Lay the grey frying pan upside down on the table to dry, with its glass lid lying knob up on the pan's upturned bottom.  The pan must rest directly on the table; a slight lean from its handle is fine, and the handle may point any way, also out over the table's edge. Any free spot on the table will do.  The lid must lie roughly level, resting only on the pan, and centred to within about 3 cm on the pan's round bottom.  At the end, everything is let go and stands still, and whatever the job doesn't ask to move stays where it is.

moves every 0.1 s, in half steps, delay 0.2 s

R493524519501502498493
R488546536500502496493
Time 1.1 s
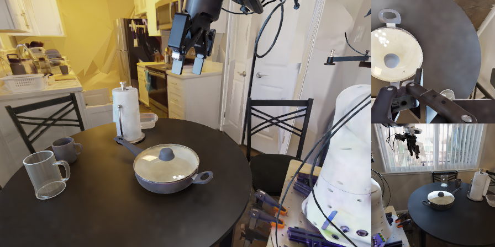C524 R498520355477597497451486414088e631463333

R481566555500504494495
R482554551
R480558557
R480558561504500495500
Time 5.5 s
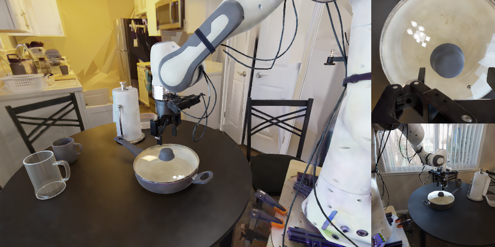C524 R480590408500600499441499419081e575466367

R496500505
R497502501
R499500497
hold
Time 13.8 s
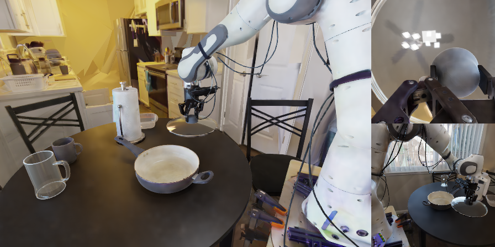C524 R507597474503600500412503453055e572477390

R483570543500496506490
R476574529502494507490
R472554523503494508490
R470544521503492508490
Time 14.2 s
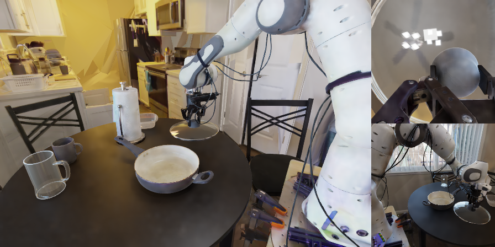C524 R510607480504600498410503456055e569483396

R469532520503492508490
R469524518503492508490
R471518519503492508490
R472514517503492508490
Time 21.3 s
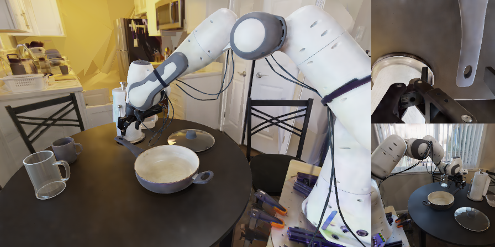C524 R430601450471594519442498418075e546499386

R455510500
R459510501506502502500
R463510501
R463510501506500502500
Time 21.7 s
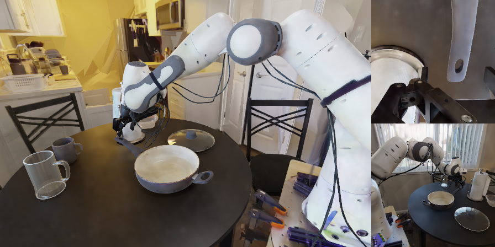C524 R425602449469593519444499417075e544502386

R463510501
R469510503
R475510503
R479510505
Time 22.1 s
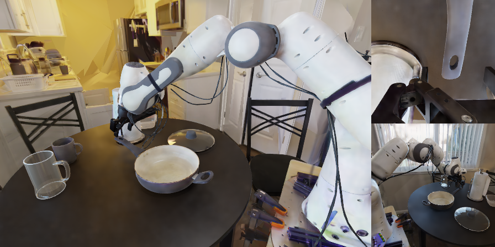C524 R422602448468593520446499416075e543503386

R483510506
R483508504
R483508504
R486508503
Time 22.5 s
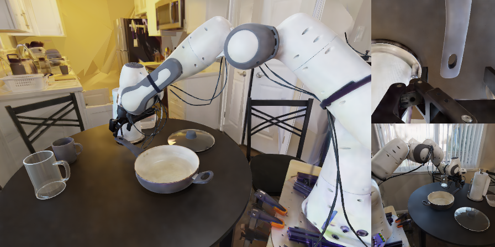C524 R421602448467592520446499416075e542504386

R490506505
R496504505
R500500504
R503498503
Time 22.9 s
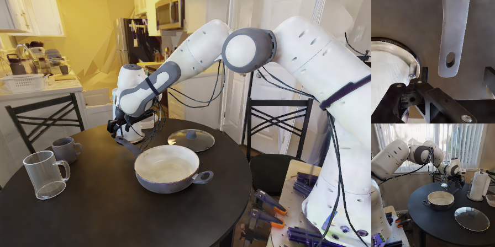C524 R419603448467592521445500416075e541507386

R504496500
R505498498
R505498498
R505500498
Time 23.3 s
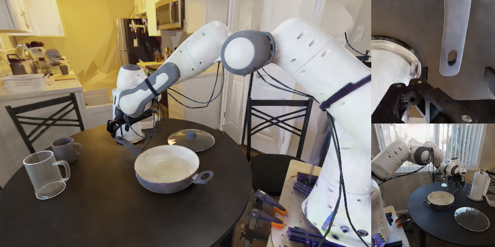C524 R418603449467592522444500417075e540507386

R503500497
R503498497
R503498497
R503498499
R503498499
R503498499
R503498499
R503498499
R503498499
R503498499
R490520509500500500483
R477536519500500500483
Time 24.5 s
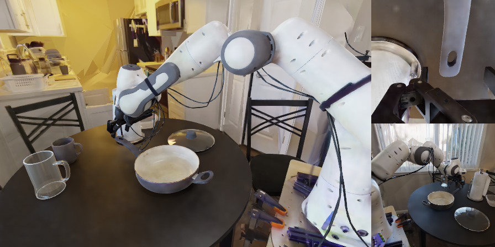C524 R418603449468592522444500417075e540508386

R468548526500500500487
R465546525
R463550524
R466548521
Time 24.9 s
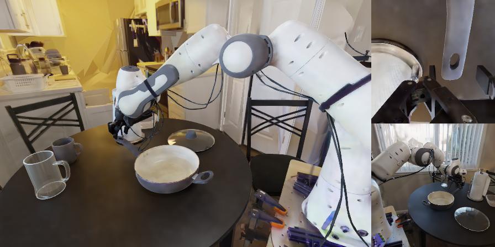C524 R418606450469593522444501417058e539510386

R467544519
R469538518
R472532517
R473530515
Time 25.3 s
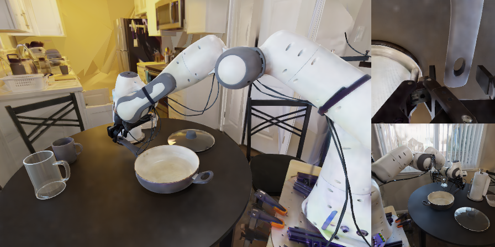C524 R416612452470593522444501417058e537518387

R475528514
R476528512
R477528510
R479524509
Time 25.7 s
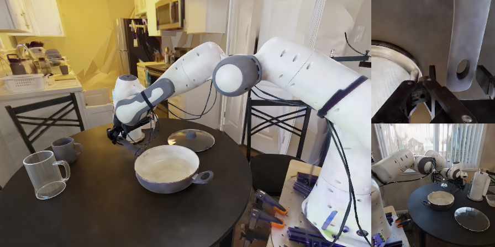C524 R414614453470593522443501418058e536522388

R482518508
R484514507
R487512506
R487510506
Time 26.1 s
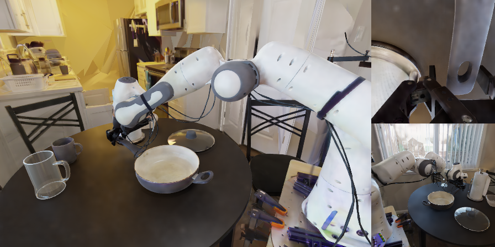C524 R413616454469593522443501418058e536526388

R488512504
R490510505
R490508503
R493504502
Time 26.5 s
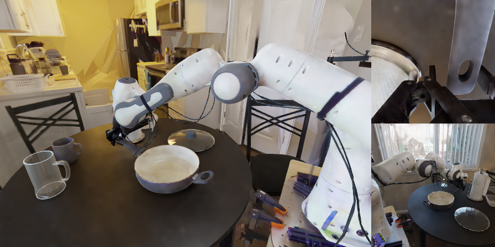C524 R412617454469592522443501418058e535527388

R496500500
R499496497
R501496496
R501498496
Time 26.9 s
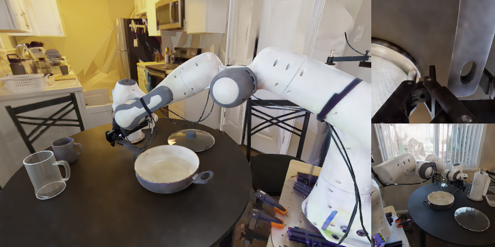C524 R411618455468592523444501417058e535530388

R501498496
R503498497
R503498497
R503498497
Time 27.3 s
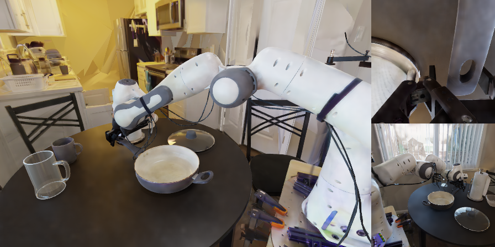C524 R411618455468592522444501417058e535530388

R503498497
R503498497
R503498499
R504498500
R504498500
R504498500
R504498500
R504500500
R504500500
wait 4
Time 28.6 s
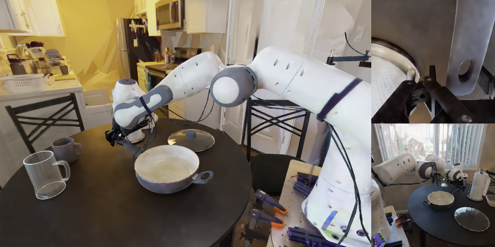C524 R411618454468592522444500417058e535530388

hold
hold
hold
R498500499500500500460
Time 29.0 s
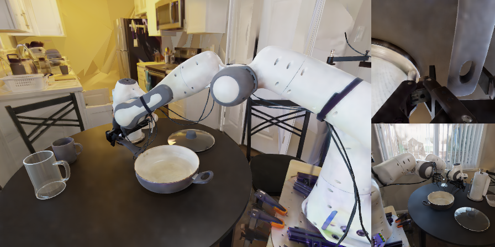C524 R412618454468592522444500417058e535529388

R498500499500500500460
R498500499500500500460
R498500499500500500460
R497500501500500500467
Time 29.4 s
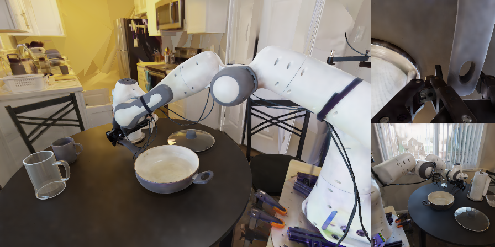C524 R412618454468592522444500417038e535529388

R499500502500500500471
R499500502500500500471
R499500502500500500471
hold
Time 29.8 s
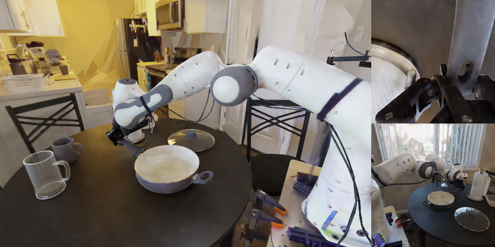C524 R412618454468592522444500417029e535528389

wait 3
R511480511500504500490
R523460518500506500490
R542434529500512500490
R558410538500518500490
R581392547499524497490
R599382549498530495490
R617384546496536494490
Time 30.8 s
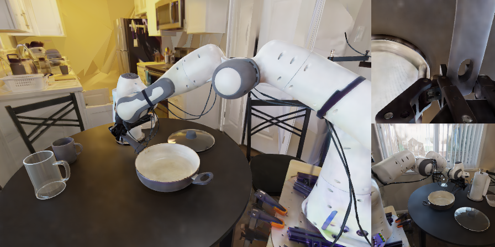C524 R416611459469592522441500419029e537522390

R629388544496538494490
R639396535494540493490
R645402529492542493490
R637416517492540493490
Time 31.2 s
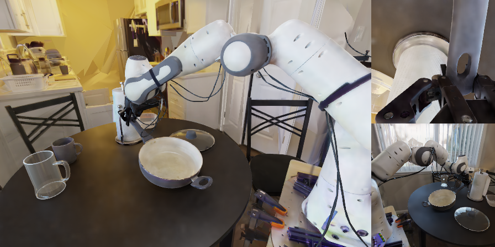C524 R429595468474593525430500429029e543507390

R626428508492536493490
R613440501492532493490
R584458494493524495490
R582462493493526495490
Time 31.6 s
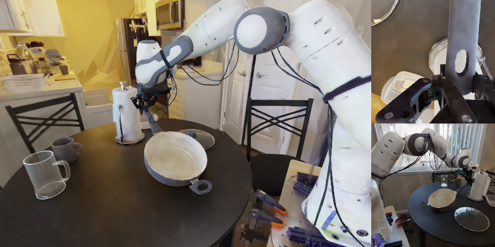C524 R446583474482595525419500442029e551493388

R586460495493528497490
R594454496491532496490
R576460493494526498490
R577456489493526497490
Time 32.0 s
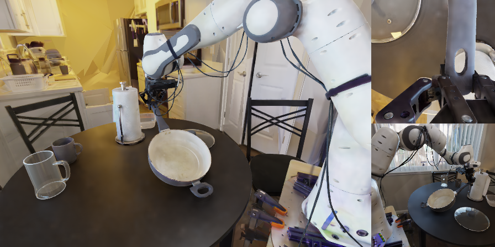C524 R457578474488596523413501451029e556486386

R580454486493528497490
R592450484491532496490
R574458486492528499490
R577456485492526499490
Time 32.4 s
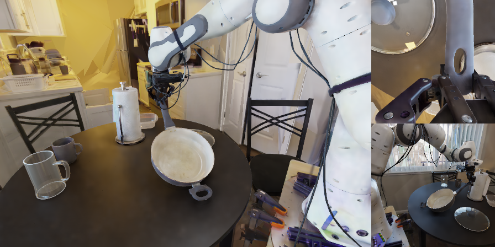C524 R468573474493598520408501461029e561481384

R581454485492528499490
R590450484492530499490
R574458486494524500490
R575456484493524502490
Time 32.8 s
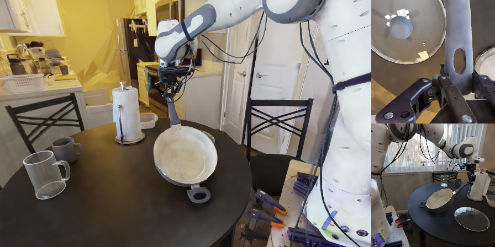C524 R479568473497599516404501471029e566476382

R581454480491526501490
R589450477491528501490
R570456480493524502490
R572452476493524502490
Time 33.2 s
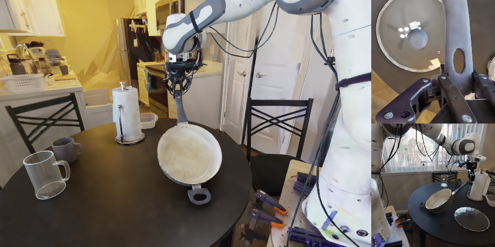C524 R490564471500599511402502481029e571472379

R576450472491526501490
R583448468489530502490
R566456474493526502490
R567454471490526503490
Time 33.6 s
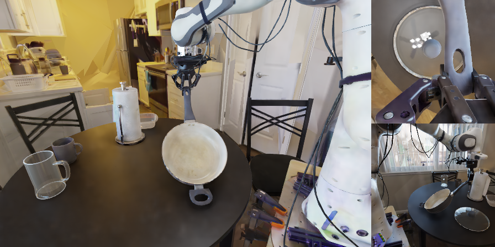C524 R500559468501600505401502490029e577468377

R570452465490528503490
R578450460486532503490
R562456468490526503490
R561454464490528505490
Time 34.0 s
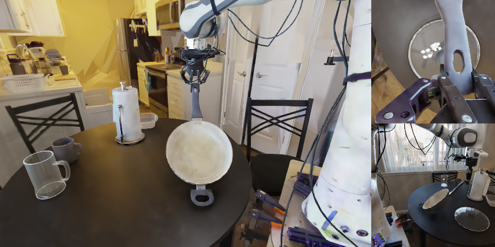C524 R510555464502600498400502500029e583465373

R564454458487530506490
R571450450483532504490
R554458461488528504490
R552456456487528506490
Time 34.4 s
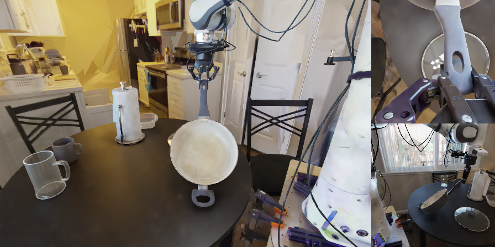C524 R520550459501599490400502510029e590462370

R552454449483530506490
R553454448480532507490
R556450440477534510490
R552450439474534511490
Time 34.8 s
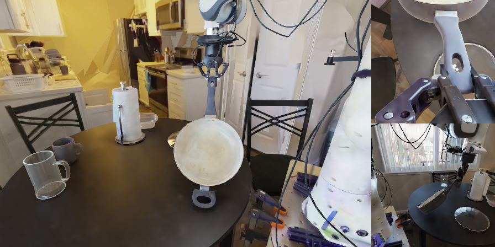C524 R528545451498598480402502519029e596460366

R541454445477532510490
R527452442472530511490
R515450439467528513490
R499448442459524516490
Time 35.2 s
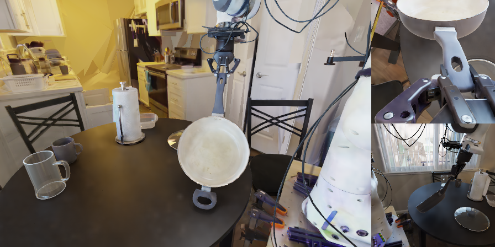C524 R536540442491594466404501529029e602459363

R488450448455518517490
R486462471468514511490
R487474495483512506490
R488484515493510502490
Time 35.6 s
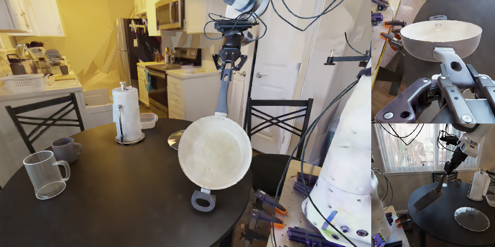C524 R537534431481583448407500536029e604458362

R488486519498508499490
R489486522498508499490
R491486522501508498490
R493488523501508498490
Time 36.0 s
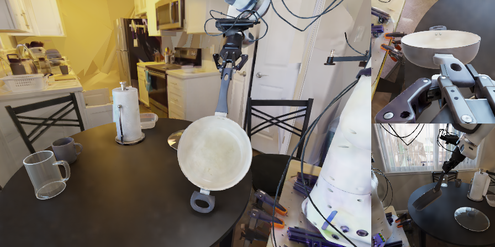C524 R536533429478580444407500536029e604459362

R495488519501508498490
R497490514501506498490
R498494506
hold
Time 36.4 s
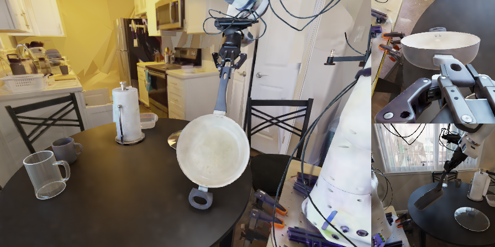C524 R535532431477580445408500539029e603459364

hold
R501502496
R501502496
R501502496510464523490
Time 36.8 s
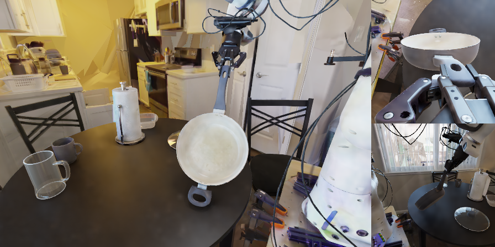C524 R535531432477580445408501540029e603459364

R501502496520426549490
R501502496529398569490
R501502498533384580490
R500504500536378585490
R498504499537374587490
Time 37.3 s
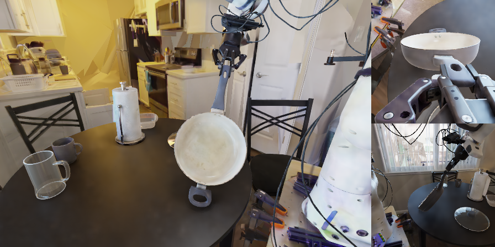C524 R536531432477580445403478507029e603459364

R498504499539374588490
R496504499539372588490
R496504499538372590490
R498504499538372590490
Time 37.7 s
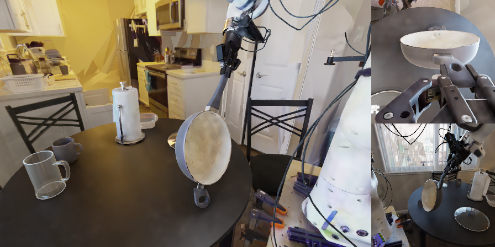C524 R536531432477580445434446448029e603459364

R498504499538372590490
R501504498539370588490
R502506501540370589490
R501508503540370589490
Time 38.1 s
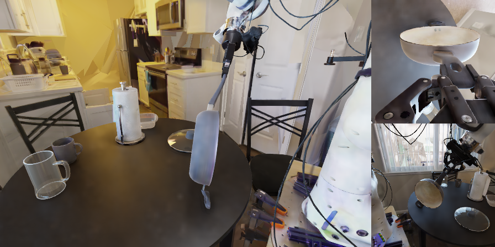C524 R536530431476580445503444417029e603459364

R500510504540370589490
R500512506542370590490
R509528525527408569490
R519542546512444546490
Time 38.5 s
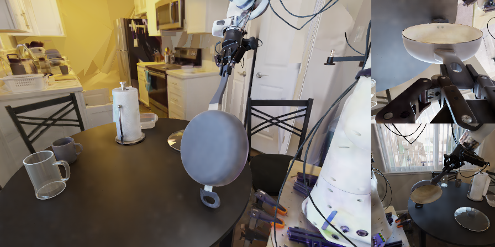C524 R536530431476579443571475435029e603459365

R529560563500472528490
R535570576490486520490
R529566569490490513490
R531570568489492513490
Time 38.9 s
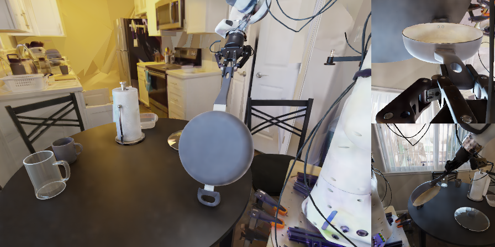C524 R540533434474576440590496457029e600460368

R535572565489492513490
R541576565487494512490
R545582565485494511490
R548588564484494513490
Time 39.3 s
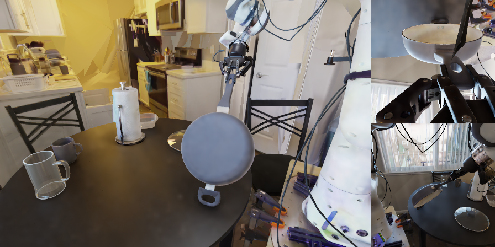C524 R545540443471569434590497457029e593464378

R548590564482492512490
R535570548488492508490
R531572547493492506490
R530574544496490505490
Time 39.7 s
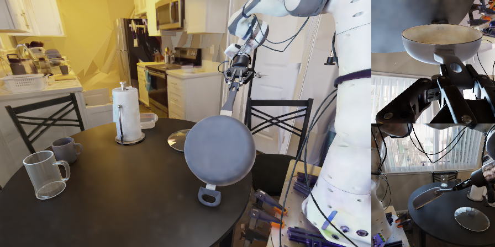C524 R551550451467561428590498457029e588471391

R531580547498490506490e503554568
R525566535499492504490e511542554
R527574536499492504490
R530582538501492503490
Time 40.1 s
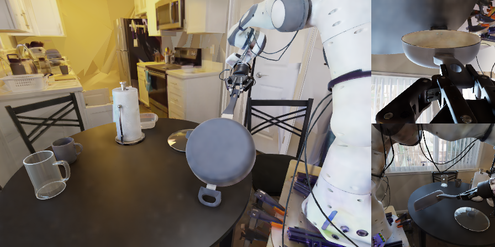C524 R554560457466558426590498457029e586478400

R530592544504490501490
R525576535506490502490
R523584535506492502490e519544544
R522590537506492502490e525546546
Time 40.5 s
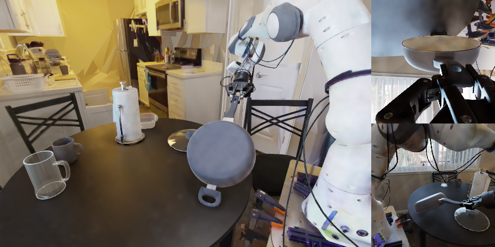C524 R557569462466556425590498457029e587485407

R525598540506492502490
R526580532506494500490
R524586533506494500490
R522594532506492500490
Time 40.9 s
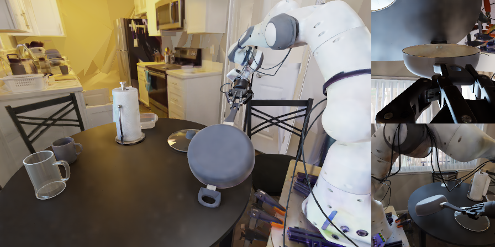C524 R559579467465556424590498457029e589491414

R521602534508490501490e526560543
R520586527506490500490e532548534
R520590525511492500490
R522592526517494496490
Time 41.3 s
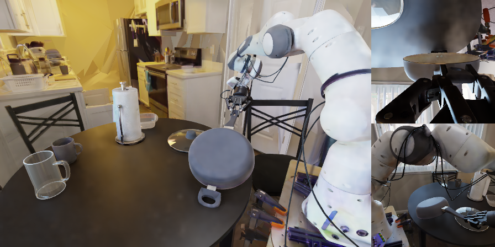C524 R561590471466556425590498457029e590498419

R523602528520494493490
R517580522517492494490e516512508
R516584519524492492490e514498501
R517590517530492490490
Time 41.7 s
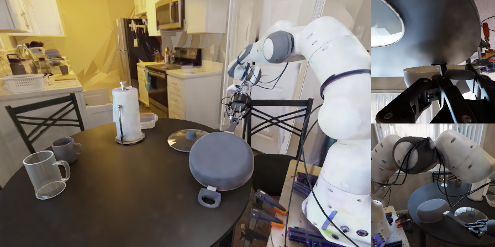C524 R563601474467560427590498457029e593503422

R520592514533494487490
R520574504526494489490
R519562497523492490490e513470488
R516554493523490492490e518468488
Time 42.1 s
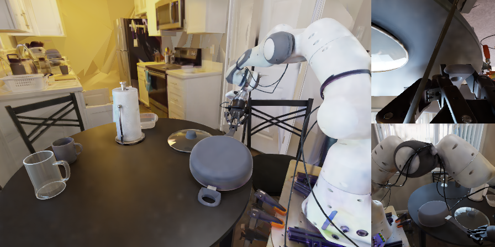C524 R563614479469569434590499457029e594505423

R516548491522492494490
R518538488520492493490
R520528486517494494490
R518520488516492493490e523464485
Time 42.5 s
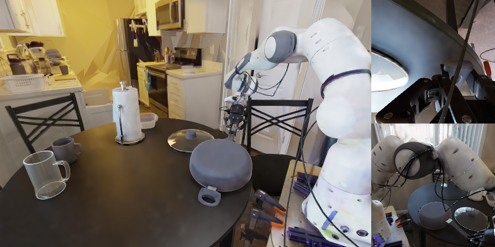C524 R563623481472575440590499457029e595505423

R516516487516492493490e527466487
R516516487515492495490
R516516487515492495490
R516514487513492494490
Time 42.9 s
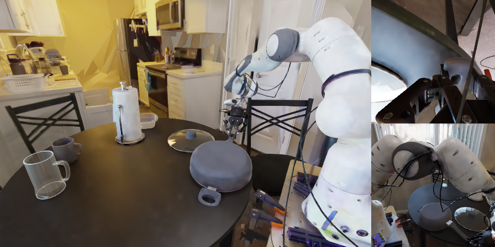C524 R564627481474578443590499457029e596504423

R514508486511492494490e518470488
R512502485510492495490e518472488
R513498484508492497490
R515498484508492497490
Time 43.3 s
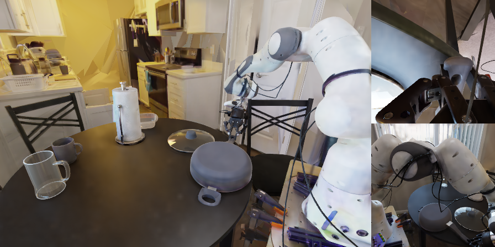C524 R564629481475580446590499457029e598504423

R515498484508492497490
R512498481505492498490
R509500478503494499490
R509506476
